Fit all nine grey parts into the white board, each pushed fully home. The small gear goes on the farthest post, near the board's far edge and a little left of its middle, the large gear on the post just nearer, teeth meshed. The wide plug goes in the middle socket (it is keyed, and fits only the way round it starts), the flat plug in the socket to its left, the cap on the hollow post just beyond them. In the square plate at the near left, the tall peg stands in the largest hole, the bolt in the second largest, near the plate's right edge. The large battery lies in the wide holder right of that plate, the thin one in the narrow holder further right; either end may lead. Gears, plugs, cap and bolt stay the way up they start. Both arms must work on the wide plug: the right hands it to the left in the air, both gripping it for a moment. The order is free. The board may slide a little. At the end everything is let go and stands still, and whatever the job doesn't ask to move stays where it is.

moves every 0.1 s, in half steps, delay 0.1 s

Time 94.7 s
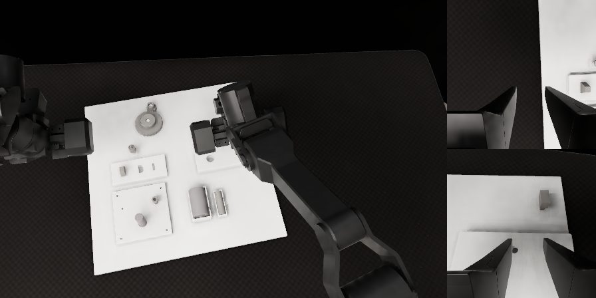C565 R505680352483572568597501523029 L420667325496597526599500514028

R513496570535498508500
R509498549524498504500
R505500533514498503500
R501498514506498501500
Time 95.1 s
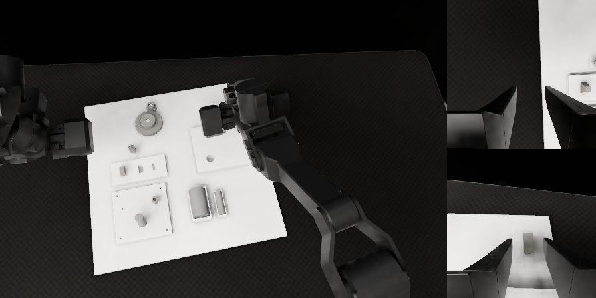C565 R508680365480555581597500524029 L420667325496597526599500514028

R502500504
hold
hold
hold
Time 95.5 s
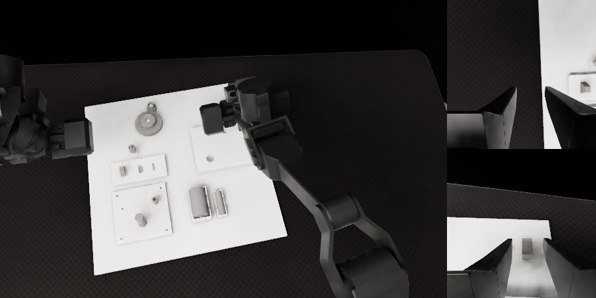C565 R508680366479553582597500525029 L420667325496597526599500514028

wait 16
R500518502502502500500
R500540502500504500500
R500546502
R502540500
R502524500
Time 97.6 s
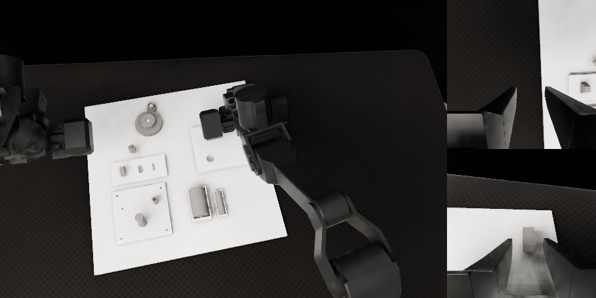C565 R508687366480553582597499524029 L420667325496597526599500514028

R502516500
R500508500500500500470
R500502502500500502470
R500502500500500500485
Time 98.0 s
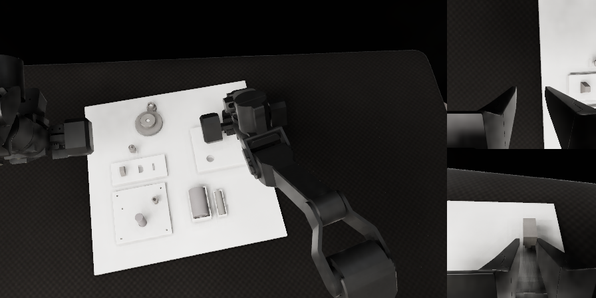C565 R508690366480553582597499524012 L420667325496597526599500514028

R500500500500502500491
R500502500500502500491
R502500500500500500491
hold
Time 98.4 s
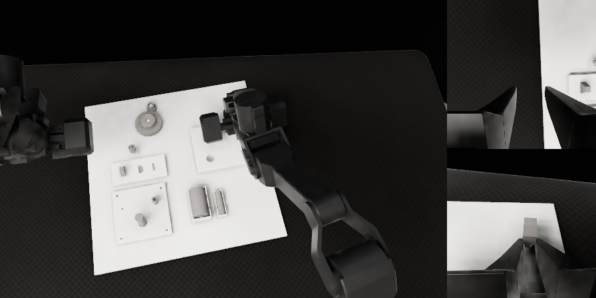C565 R508690366480553583597499524009 L420667325496597526599500514028

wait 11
R495480491500498498491 L518498502499496494500
R490458483502496496491 L542498506499492488500
R471448451507490487491 L575496514496486479500
R456454421510484479491 L595496516495482473500
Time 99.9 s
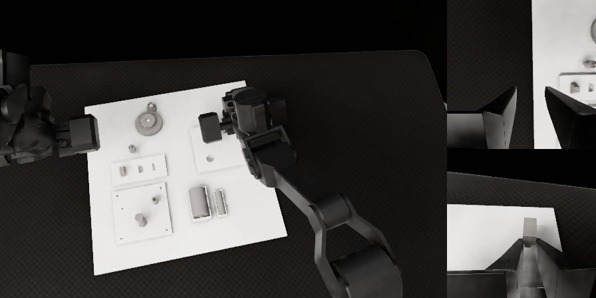C565 R507685363480553583597497526009 L425666326500597525598496518028

R444466402513478475491 L607494519495480469500
R442470401513478473491 L611494520495478469500
R446474402513478473491 L609494519493478469500
R444474402513478473491 L609492517493478469500
